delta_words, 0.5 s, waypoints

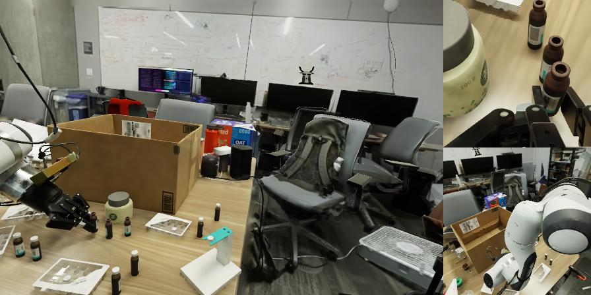R -333 406 538, 79 61 10, 12 1 -99, 17. Camera 449, 2 27 96, 100 -9 0

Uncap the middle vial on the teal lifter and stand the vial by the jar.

R left 1 down 22 away 2 tipnear 1 close 17
